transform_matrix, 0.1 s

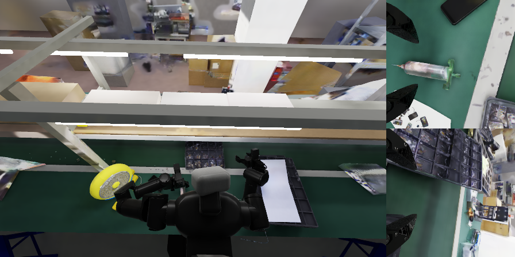R 483 -332 226, 78 22 -59, 27 -96 -1, 92. L 236 165 75, 0 0 -100, 24 -97 0, 88. Camera -111 77 1307, 62 -1 -78, 1 -100 2
right matrix: 0.567 0.266 0.779 0.483 0.151 -0.964 0.220 -0.332 0.810 -0.007 -0.587 0.226; gripper: 0.092
left matrix: 0.970 0.242 -0.003 0.236 0.242 -0.970 0.001 0.165 -0.003 -0.002 -1.000 0.075; gripper: 0.088

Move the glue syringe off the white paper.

left matrix: 0.974 0.228 -0.004 0.235 0.228 -0.974 0.005 0.158 -0.003 -0.006 -1.000 0.076
